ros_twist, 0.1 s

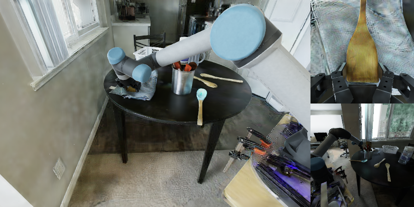R 785 280 40, 31 -40 -86, -78 -62 0, 57. Camera 93 678 486, 63 -53 -57, -63 -77 2

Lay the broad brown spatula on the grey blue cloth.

twist: {linear: {x: 0.000, y: 0.000, z: 0.000}, angular: {x: 0.00, y: 0.00, z: 0.00}}
gripper: {position: 0.023}
